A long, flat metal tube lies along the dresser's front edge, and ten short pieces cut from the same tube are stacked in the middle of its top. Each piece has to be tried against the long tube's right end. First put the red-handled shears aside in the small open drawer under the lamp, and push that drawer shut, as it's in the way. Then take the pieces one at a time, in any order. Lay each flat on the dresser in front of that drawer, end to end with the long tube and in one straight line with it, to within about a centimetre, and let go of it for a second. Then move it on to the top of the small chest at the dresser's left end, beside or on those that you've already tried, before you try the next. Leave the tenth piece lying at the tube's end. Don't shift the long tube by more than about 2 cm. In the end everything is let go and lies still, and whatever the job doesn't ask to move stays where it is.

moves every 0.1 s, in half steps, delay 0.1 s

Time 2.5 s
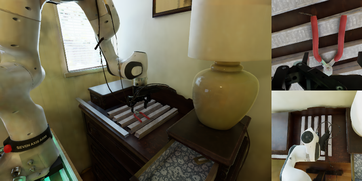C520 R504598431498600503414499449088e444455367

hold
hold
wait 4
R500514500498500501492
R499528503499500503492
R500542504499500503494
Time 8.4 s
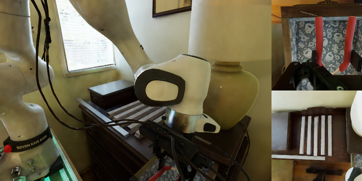C520 R525594320488599490430499572063e443453341

R502492506
R498494505
R494496502
R494496500
R494496500
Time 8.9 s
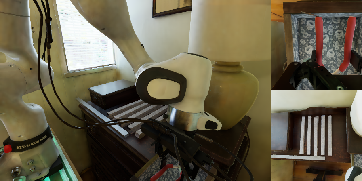C520 R527593321489599490430500572063e443453341

R494496500
R494496500
R496498500
hold
hold
hold
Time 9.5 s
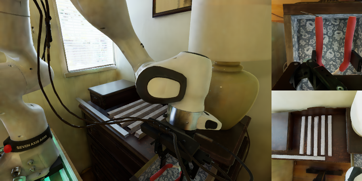C520 R526592321488599489430499572063e443453341

hold
R505512509
R512522515
R520536520505500496490
R528548524506498493490
R528560517512500487490
R524566512517500483490
R517566504519500482490
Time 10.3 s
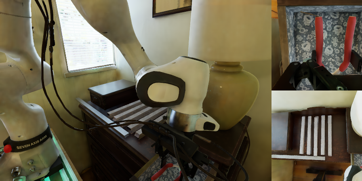C520 R528596324491599492430499571063e445454341

R512562498520498480490
R511552496517498483490
R510542498513496484490
R511530500510496488490
R511520502507496491490
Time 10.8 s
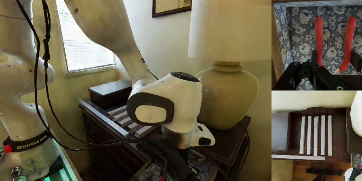C520 R528604324499600501431499572063e447457337

R513514501504496494490
R513512501504496494490
R513512500504496494517
R513512500504496494517
R509512497503498497517
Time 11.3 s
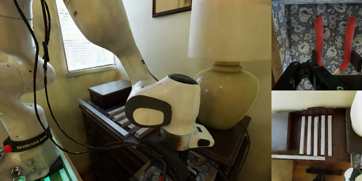C520 R529605325501600502430499572066e448457336

R506512498501498497511
R503512501
R501510502
R501506502
hold
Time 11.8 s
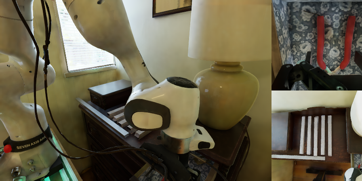C520 R529607324503600503429499571080e449458335

hold
R502496499
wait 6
R497468499
R494438496
R476390481
R456352467
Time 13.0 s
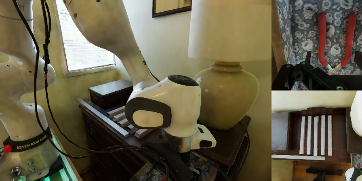C520 R531604324503600504430500571080e447456336

R414366430499500503460
R374398402499500503460
R342448384499500503460
R328484376499500503460
R352542399501500502460
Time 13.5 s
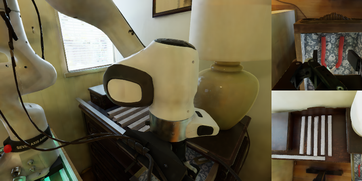C520 R518585308503600504430500571055e431448339

R383584426500500500462
R431610464500500500471
R466622489500500500481
R491606499500498500489
R502586499
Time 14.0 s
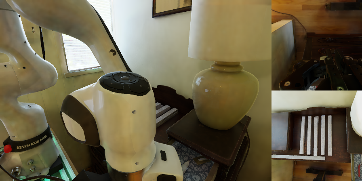C520 R500599297503600504430499572013e430448335

R506554498
R509526497
R511510494
R509502495
R507500495
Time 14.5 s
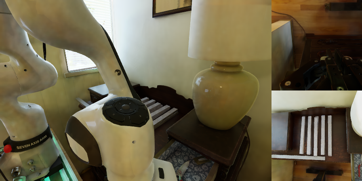C520 R499608297502600505430498571012e437453329

R506502498
R504502499
hold
hold
hold
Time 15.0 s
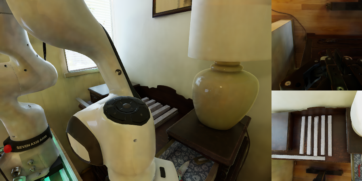C520 R500608297503600504429499571012e437453329

hold
hold
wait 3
R511500511
R521500522501500497500
R540500538503502497500
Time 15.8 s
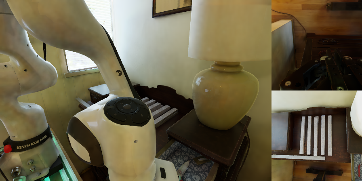C520 R501608297503600504429499571012e438453330

R554500553505502496500
R568502567507502495500
R577502576506504493500
R585502584508506493500
R589502589508506493500
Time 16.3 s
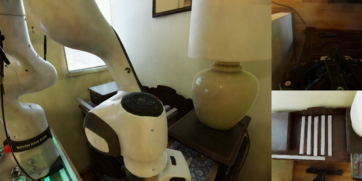C520 R510608305506600506428500569012e441454331

R590502588508506493500
R588504587509506495500
R588504587509506495500
R587504585509506495500
R587504585511506494500
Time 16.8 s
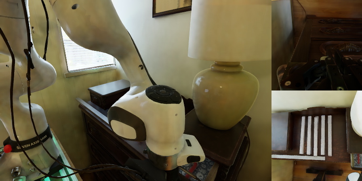C520 R524608319510599510428500569012e446457333

R587504585511506494500
R582506583511506494500
R579506580509506495500
R570506574509506495500
R566506567507506495500
